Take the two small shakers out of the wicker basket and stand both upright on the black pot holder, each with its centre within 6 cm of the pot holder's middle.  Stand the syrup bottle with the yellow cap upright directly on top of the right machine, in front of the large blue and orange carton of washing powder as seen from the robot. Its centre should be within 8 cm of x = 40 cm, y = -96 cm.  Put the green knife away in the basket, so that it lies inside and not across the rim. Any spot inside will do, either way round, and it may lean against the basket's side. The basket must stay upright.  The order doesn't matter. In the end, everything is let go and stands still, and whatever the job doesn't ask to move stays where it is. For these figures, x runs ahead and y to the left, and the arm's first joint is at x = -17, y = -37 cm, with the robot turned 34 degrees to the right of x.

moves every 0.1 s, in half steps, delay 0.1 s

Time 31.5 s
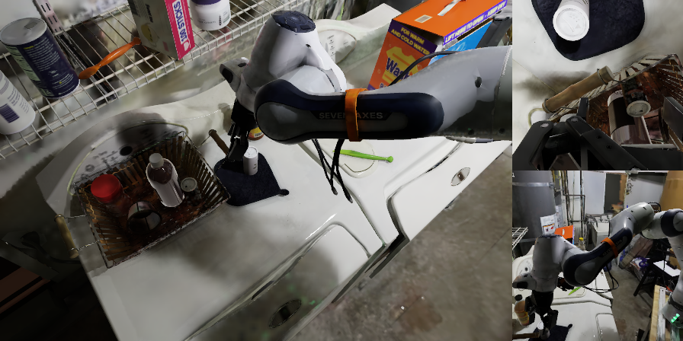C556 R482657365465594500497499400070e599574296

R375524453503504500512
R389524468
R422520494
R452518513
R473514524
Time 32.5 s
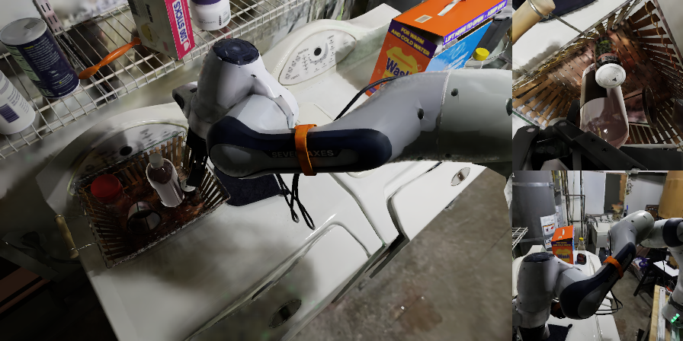C556 R464661357466594502496500400083e588580295

R490502504
R497498503
R501496501
R504496499
R504498496
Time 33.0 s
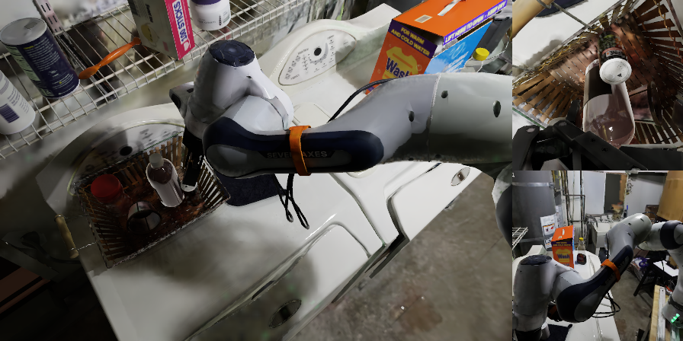C556 R462661358465594502495500400083e587582296

R506500495
R506500495
R504500496
R504498496
R504498496
R503498497
R504498499
R504498499
R504498499
R504498499
R504498499
R504500499
R504500499
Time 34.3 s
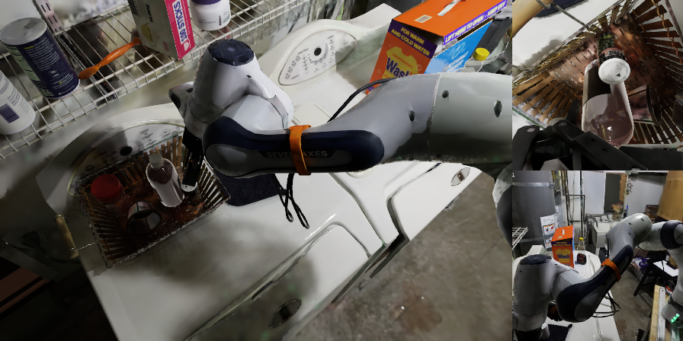C556 R462661357465594502495500400083e587581296

R504502499
R504502499
hold
hold
hold
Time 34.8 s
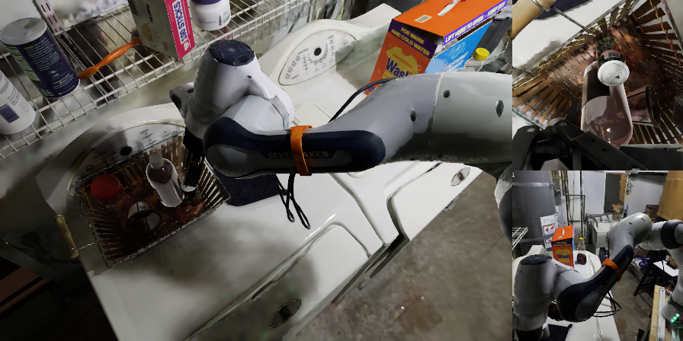C556 R463661357466594502495500400083e587581296

R496520504500496500500
R493542507500492500500
R488570508500488500500
R481592512500484503500
R474598513501484504500
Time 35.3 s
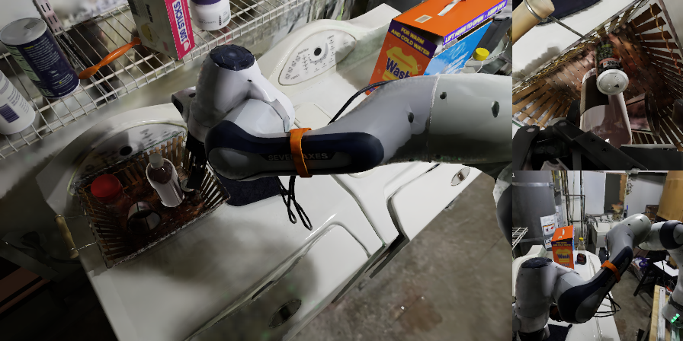C556 R465667356467595500498499400083e587583297

R467596514501488504500
R464582511502490506500
R461568510504494504500
R461554510504494504500
R462548512504496504500
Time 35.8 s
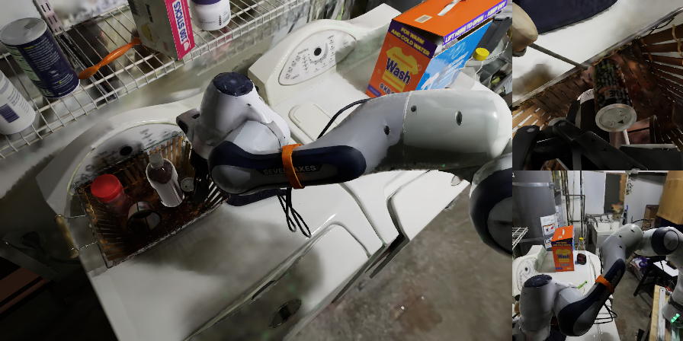C556 R463681356467594498502498400083e585589300

R467534514504496504500
R471524515504496504500
R472516517504496504500
R475512517504496504500
R474512515504496504500
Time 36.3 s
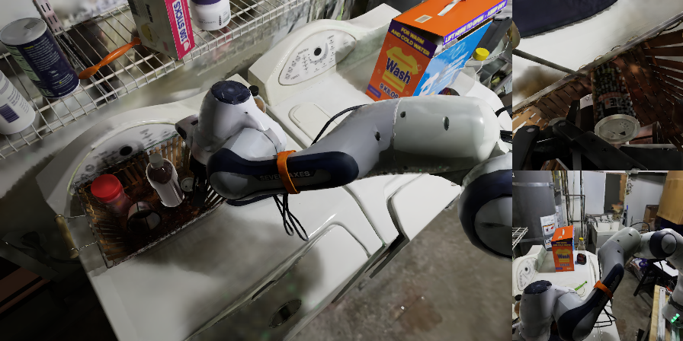C556 R462684356467594497502498400083e583592301

R475512514504496504500
R477512513
R482510510
R491504508
R497498505
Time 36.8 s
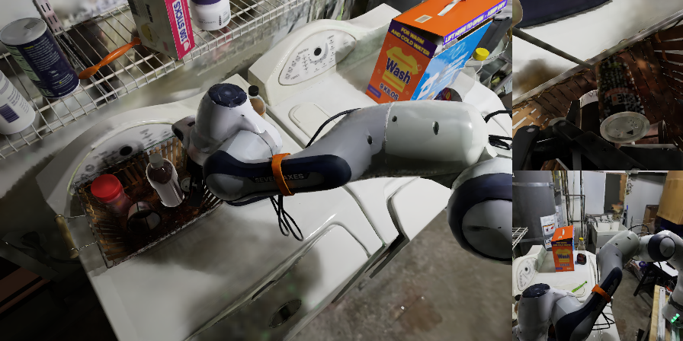C556 R459686357465594498504500400083e581594301

R501494504
R503494500
R503496497
R504500496
R504500496
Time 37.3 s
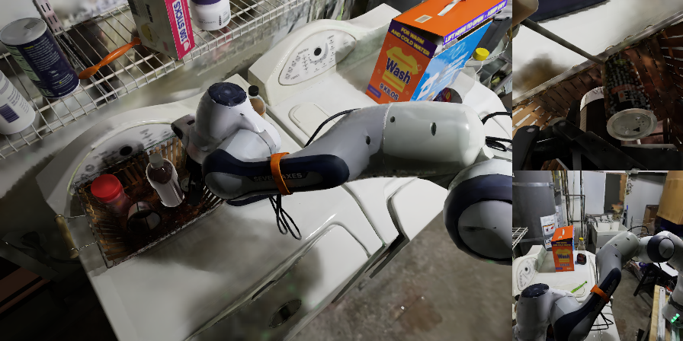C556 R459686358465594498504500400083e581595301

R504500496
R504500496
R504500496
R504500496
R504500496
R504500496
R504498496
R504498496
R503498497
R504496499
R504496499
R504496499
R504498499
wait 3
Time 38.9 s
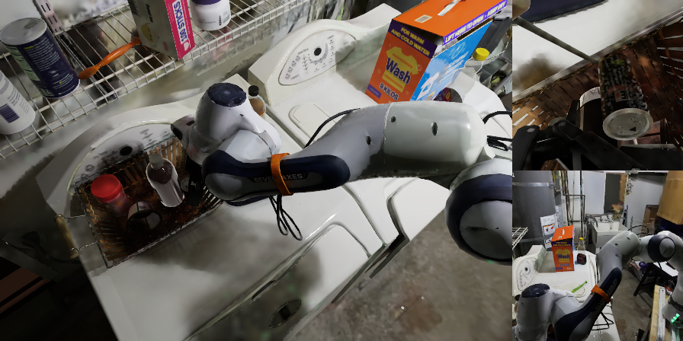C556 R459686358465594499505500400083e581595301

hold
hold
hold
hold
hold
R499498499500502500460
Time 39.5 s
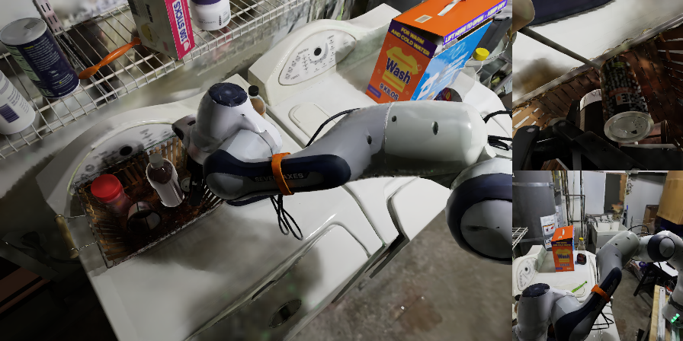C556 R459686358465594499504500400083e581594301

R499498499500502500460
R499500499500502500460
R497500500500500500460
R497500500500500500460
R497500500500500500460
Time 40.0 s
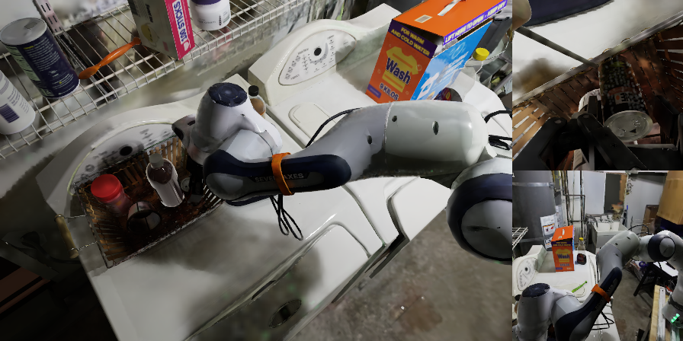C556 R459686358465594499504500400045e582594301

R497500500500500500460
R497500500500500500460
R497500500500500500460
R497500500500500500460
hold
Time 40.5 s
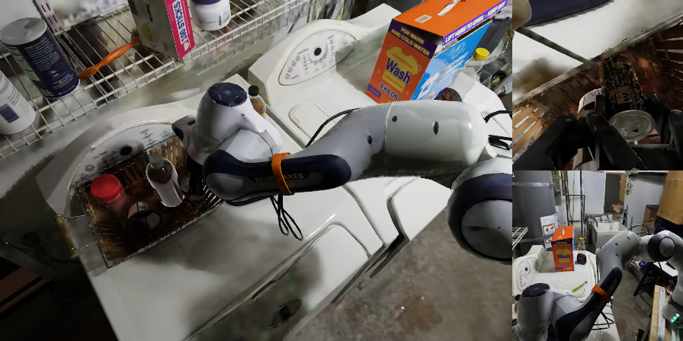C556 R459685357465594499504500400041e582593301

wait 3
R504474502
R508446501
R521414500500506500490
R531390496500510500490
R559380491500524500490
R583382482499534499490
R609402475499548499490
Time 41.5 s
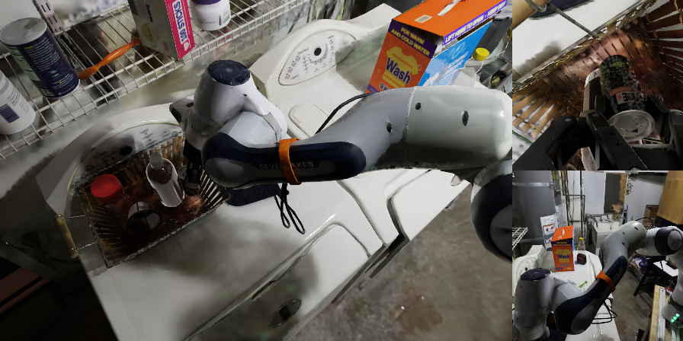C556 R463667358465594503494501400041e586583296

R624420471499556499490
R629454477500564500490
R630482484501566499490
R624522505501568499490
R618548521503568500490
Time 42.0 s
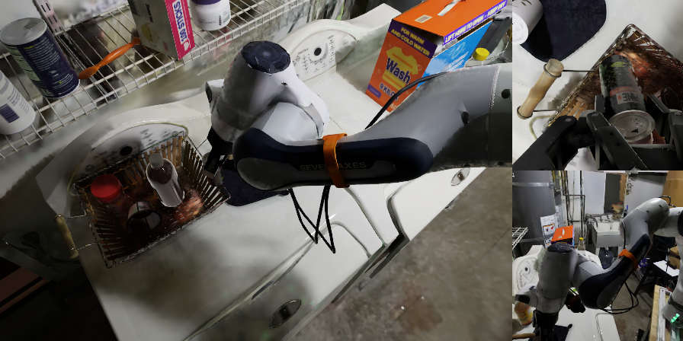C556 R482657357470594514456499410041e596566286

R607574536503568500490
R596588545504566502490
R571600541504554502490
R546606534504542502490
R519592521504524502490
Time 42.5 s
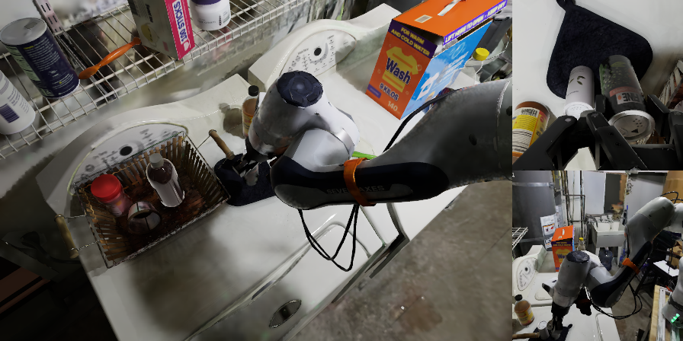C556 R501672366479594526423500436041e597563282

R495580512503512503490
R483562505
R479550503
R480532504
R481520503503496503490
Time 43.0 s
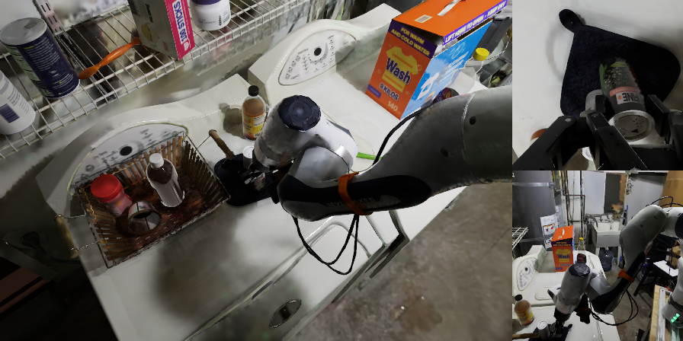C556 R503683367481594527419500441041e595566285

R481514503503494503490
R481510503503494503490
R481510503503494503490
R481512503504494502490
R483512502
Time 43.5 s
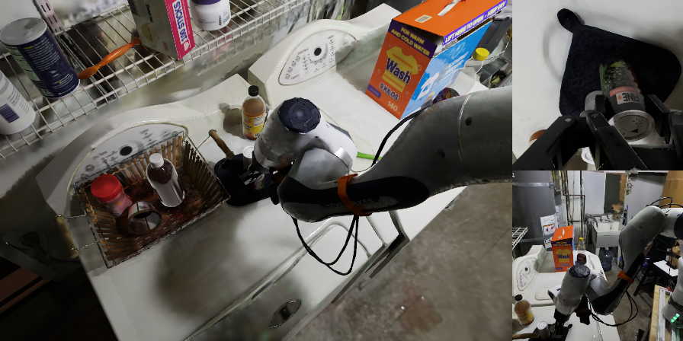C556 R502683367480594528420500441041e594567286

R487510501
R491506502
R497500503
hold
hold
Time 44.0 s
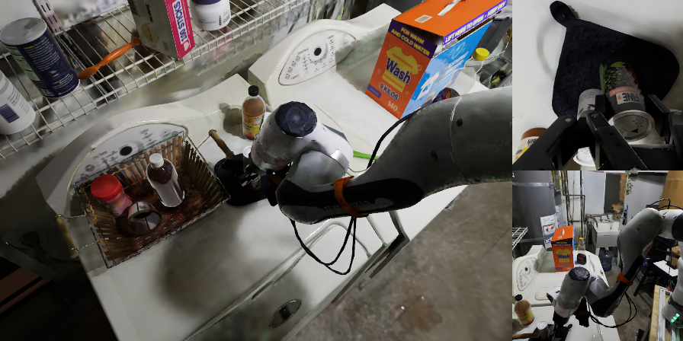C556 R500684368479594528421500439041e593568287

hold
hold
R503500500499500499528
R503500500499500499528
R503500500499500499528
R501500499499500499521
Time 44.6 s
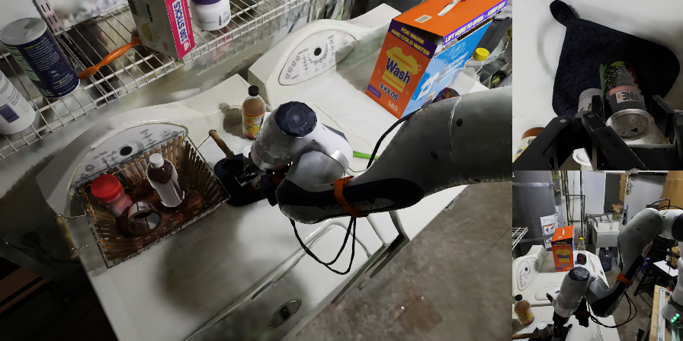C556 R500684368479594528420500439056e593568287

R503500497499500499513
hold
hold
hold
hold
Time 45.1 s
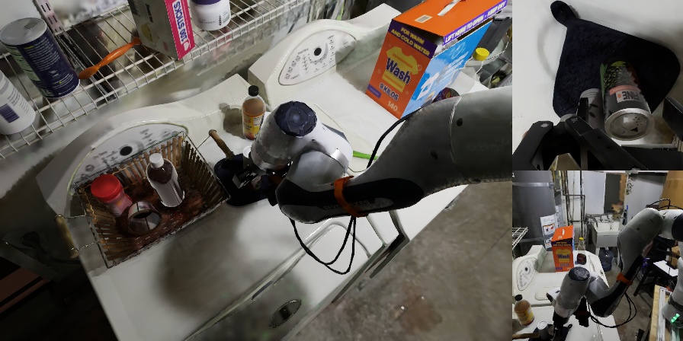C556 R500684368480594528420501439069e593568287

hold
hold
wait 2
R503468495
R508438491
R528404489501496501500
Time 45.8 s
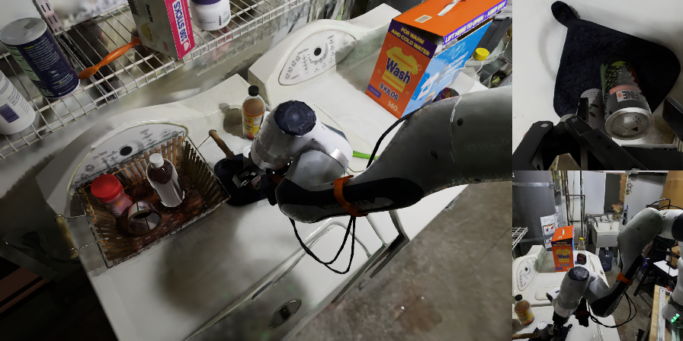C556 R500683368480594528420500440069e595567285

R550380490501490501500
R595396501501480501500
R634420509503470500500
R665466520506462500500
R678500526507456502500
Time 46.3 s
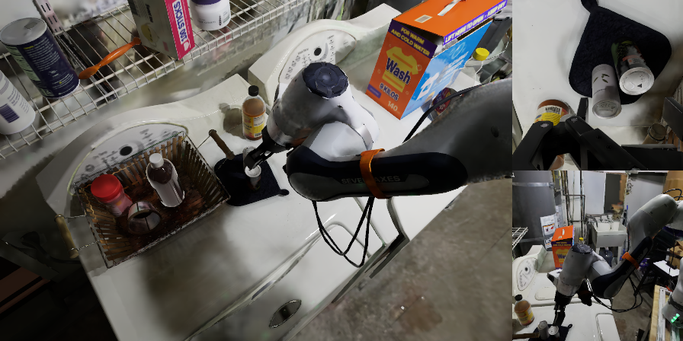C556 R512665371474593525428499431069e604559279

R678520532508454503500
R674526533510452505500
R669524537511452506500
R665520538512452508500
R663518540509454508493
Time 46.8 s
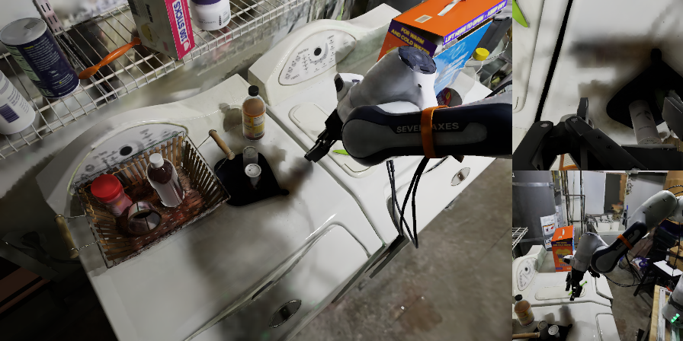C556 R545669379465592518451498413069e618556278

R659520538508452506493
R656520540507452507492
R650520546506452510500
R646518553505452512494
R643516555503454513500
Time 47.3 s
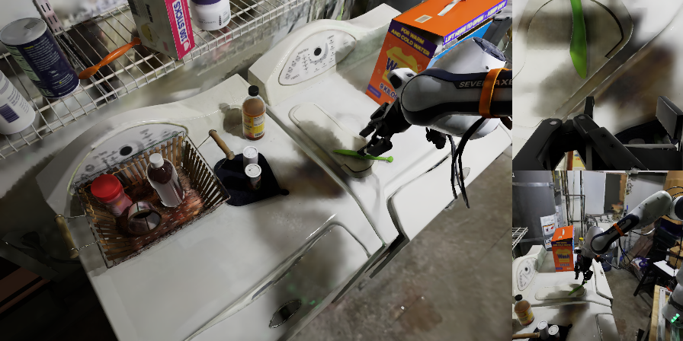C556 R577673385459591508479499402058e631558280

R624514553503458513495
R610516552504464510500
R570512540504476507500
R537510529504486504500
R513506518504492502500
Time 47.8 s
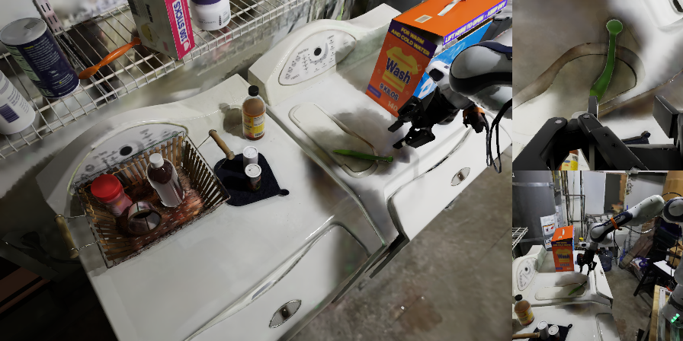C556 R595675391452588499498498400053e642564285

R506502513504494499500
R506500510503496497500
R506500510
R505502509
R504502507
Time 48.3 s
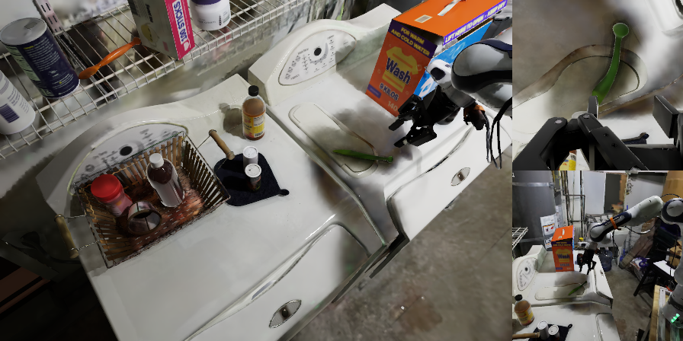C556 R595675392453588499501499400053e644565287

R501504504
hold
hold
hold
hold
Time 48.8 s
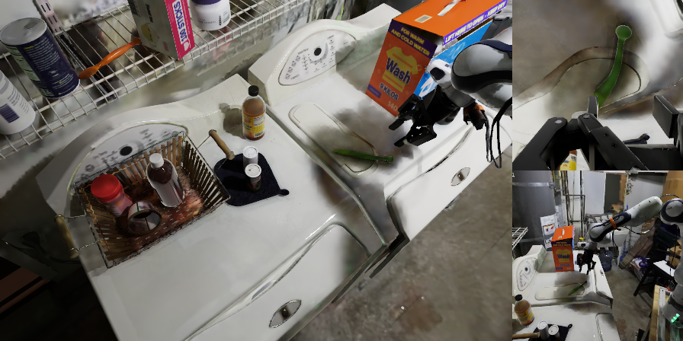C556 R595676392452588499501499400053e644567288

hold
R492520497
R483540493
R472574490
R464602487
R472614487
R479614489
R493592495
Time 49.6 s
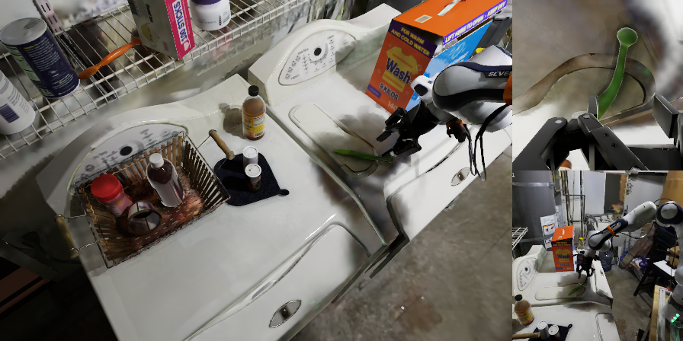C556 R589691390452588498503499400053e645571293

R501570499
R506540500
R507520502
R505508503
R504506502
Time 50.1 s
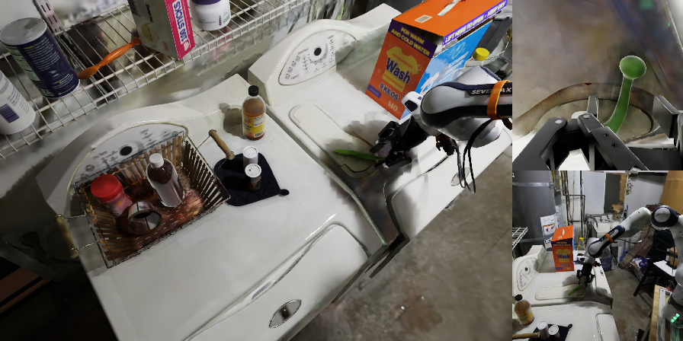C556 R589699390452587498502499400053e646576297

R504506502
R504506502
R503506500
R503504497
R502504496
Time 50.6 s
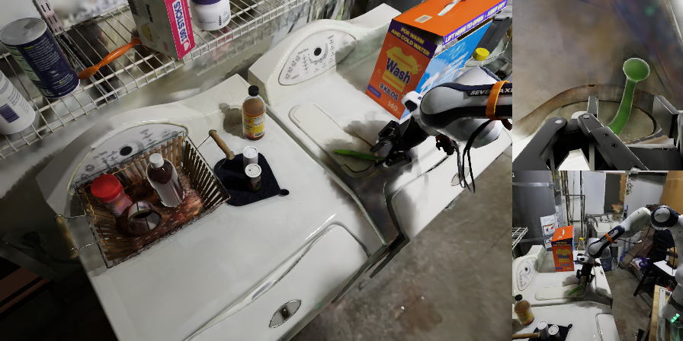C556 R589699391452588499501500400053e646576297

R500502494
R500502494
R499502493501500499460
R499502493501500499460
R499502490500500500460
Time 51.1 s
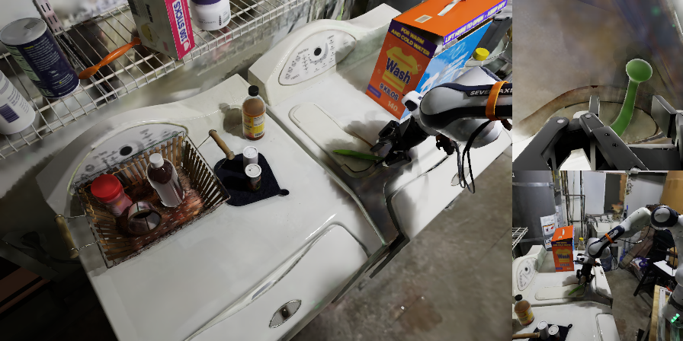C556 R590699392453588501500502400041e646576297

R498504483497498500460
R496506477494498500468
R494508476494496500477
R495510473493496501486
R495510473493496501489
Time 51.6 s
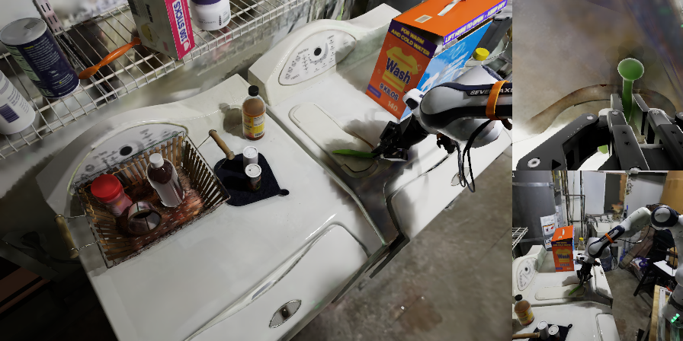C556 R590698394453588503500503400012e646575297

R495510473493496501489
R495510473493496501489
R495510473493496501490
R495510473493496501490
R495510473493496501490
R495510473493496501490
R493482474493496501490
R492454473493498501490
R476418470494500500490
R465384475497506500490
R439362474499514499490
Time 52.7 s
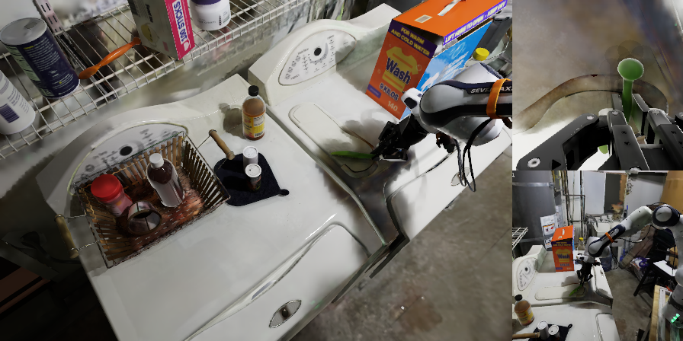C556 R586693391453588500501501400012e643572294

R418358465500520497490
R398366454502524496490
R385376449502528493490
R378386450503532492490
R374392454505534490490
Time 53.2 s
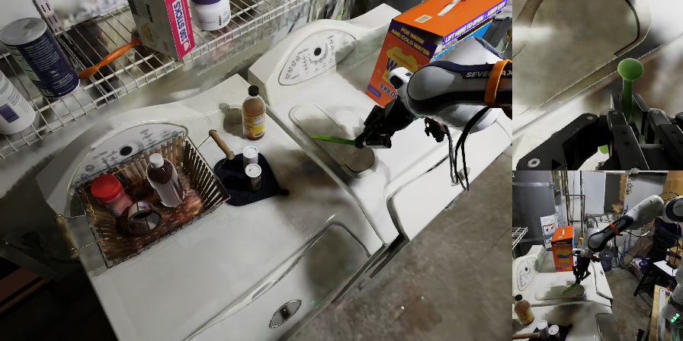C556 R565672385454589506489501401012e632561283

R369400455506536492490
R368408457506536492490
R364420455505538493490
R361430458505538493490
R359444459506538492490
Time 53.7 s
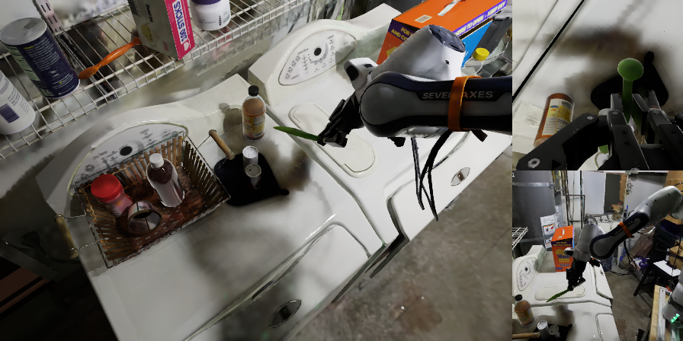C556 R536657375461591516470504405012e618554273

R358456463506538492490
R352468466505538493490
R347476470504538496490
R341492475501538499490
R337508476500538500490
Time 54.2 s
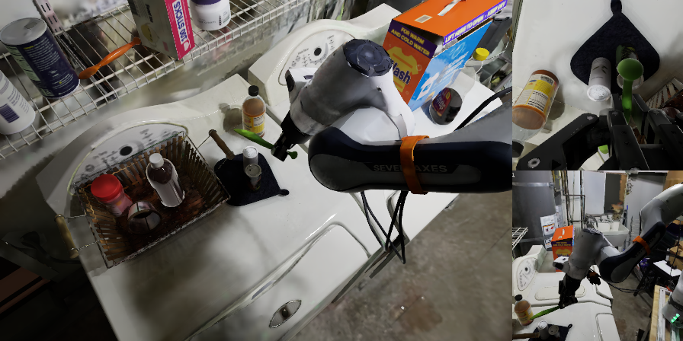C556 R508652364471592528450511414012e607555272

R337526479497538497490
R338538480496538496490
R339548485496538496490
R341552489496538496490
R360550496499534496490
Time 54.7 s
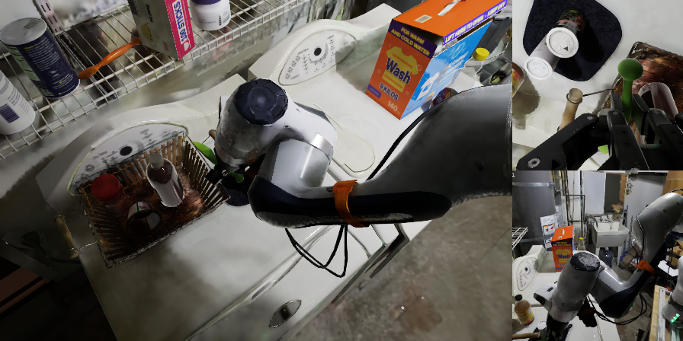C556 R479659353480593532434512426012e592563278

R377544503499530496490
R420528518500522497490
R456512529499516499490
R484500536499510499490
R496494535500508500490
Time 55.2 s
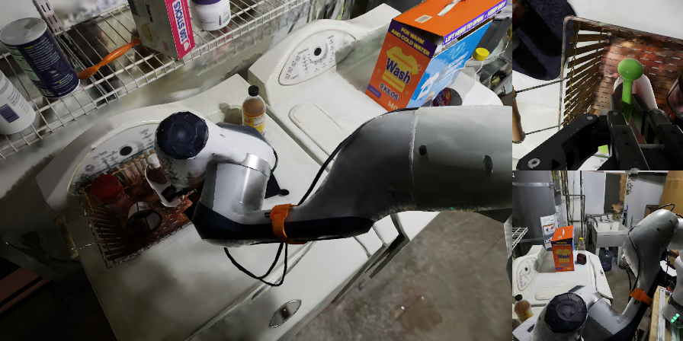C556 R464666350485593534427512433012e579573282

R500492527500506500490
R499494520
R500498516
R501500510
R500502506
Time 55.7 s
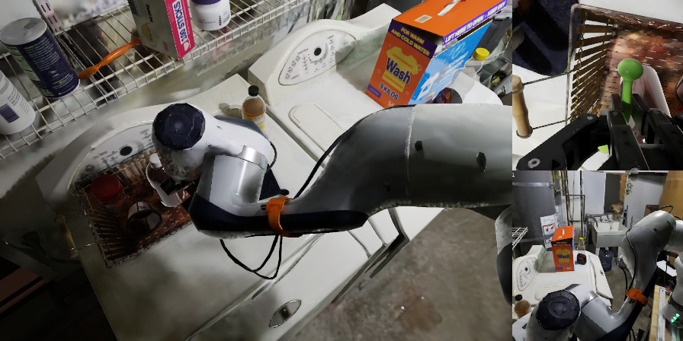C556 R464665353486593534426513434012e578575283

hold
hold
hold
R502498496
R502498496
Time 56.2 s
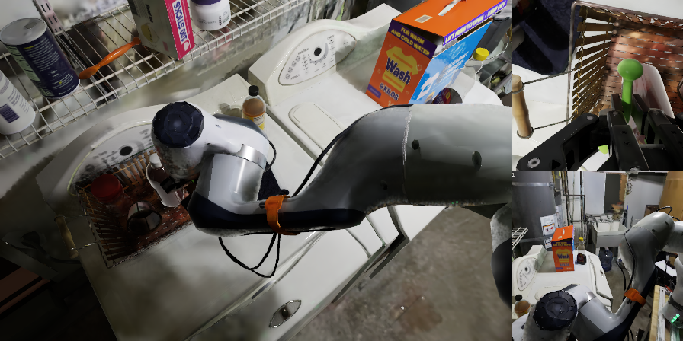C556 R463665354486593534425513435012e578576283

hold
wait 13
R500518503
R498540504
R495568507
R488592511
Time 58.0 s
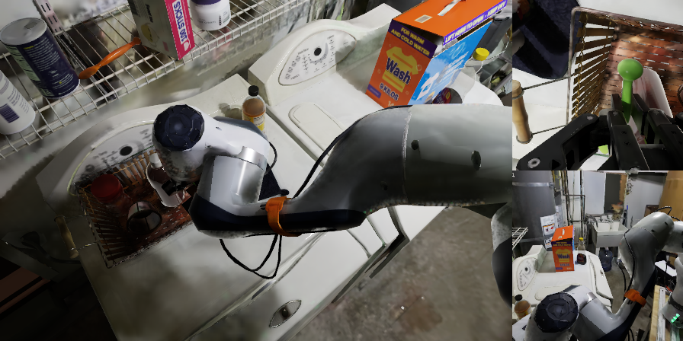C556 R465668353487593534425513435012e577577284

R482602516
R478604517
R475592514
R472580514
R471564512
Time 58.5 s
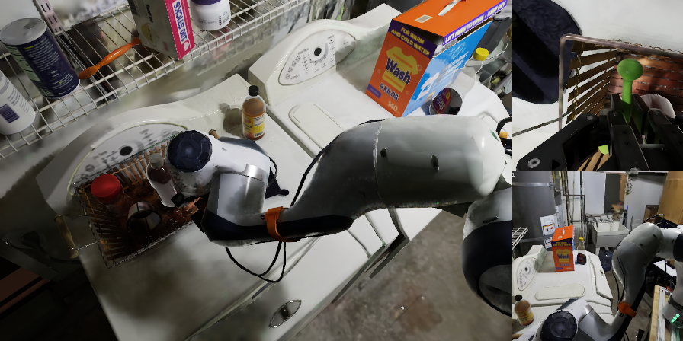C556 R465686354487594533425513435012e575582287

R469554514
R471538512
R474528510
R475520508
R477514507
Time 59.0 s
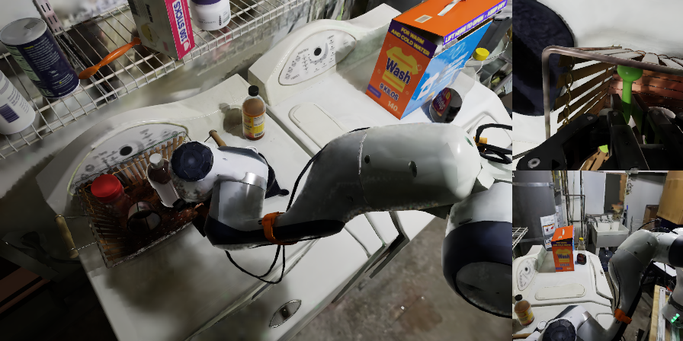C556 R464691355487594533425513435012e572586289

R478514506
R480510507
R484506506
R493502507
R497498505
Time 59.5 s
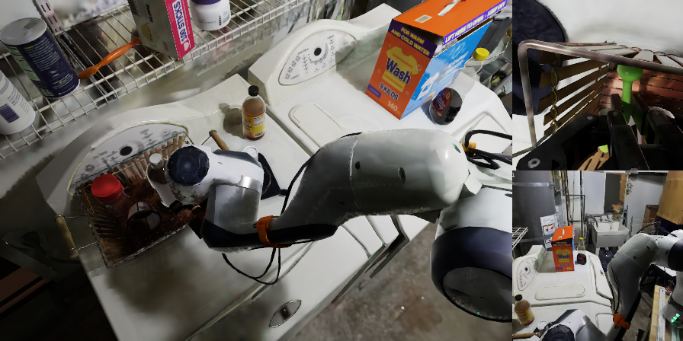C556 R461693355486593534425513435012e571588288

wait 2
R503498497
R504500496
R504500496
R504500496
R504500496
R504500496
R504500496
R504500496
R504500496
R503500497
R503498497
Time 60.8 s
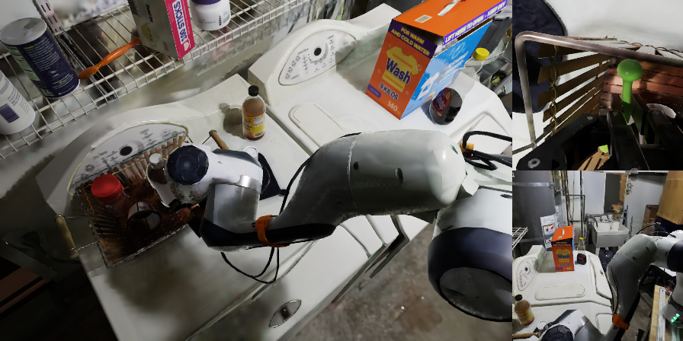C556 R461693356486593534425513435012e570589289

R503498497
R501498499
R501496499
R501496499499500499514
R501496499499500499512
R501498499499500499512
hold
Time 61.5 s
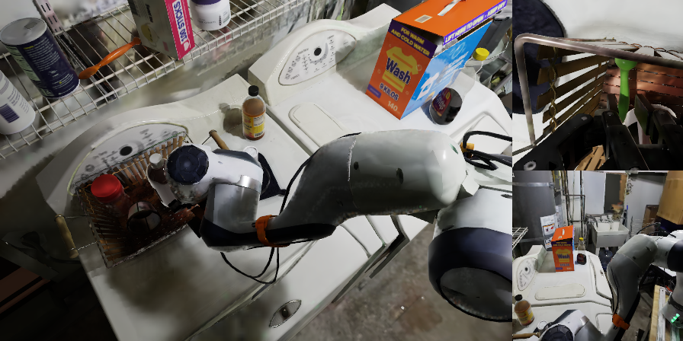C556 R461692356486593534425512435024e570589288

hold
hold
hold
hold
hold
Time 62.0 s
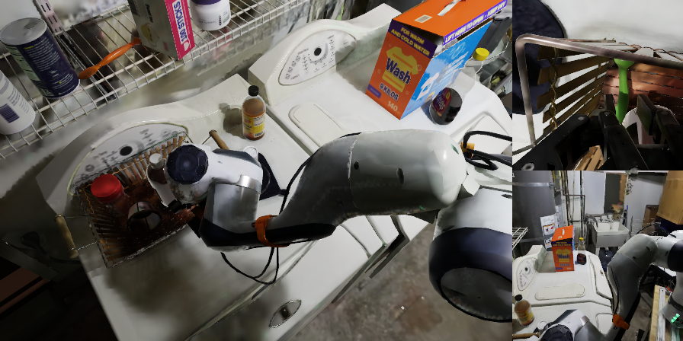C556 R461693355486593534425513435024e570588288

hold
hold
R503474500
R503450497
R506416495
